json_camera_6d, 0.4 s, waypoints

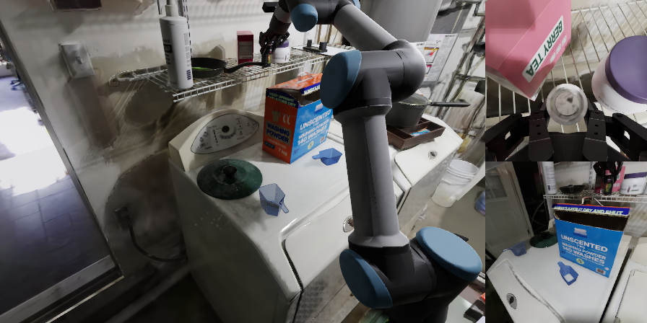R 107 -475 1032, -28 40 87, 87 -28 41, 39. Camera 564, 1 -82 -57
{"arm": {"position": [0.107, -0.475, 1.032], "rotation": [-0.408, -0.872, 0.271, 0.869, -0.280, 0.408], "gripper": 0.039}}

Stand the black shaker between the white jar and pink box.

{"arm": {"position": [0.107, -0.475, 1.032], "rotation": [-0.408, -0.872, 0.271, 0.869, -0.280, 0.408], "gripper": 0.006}}
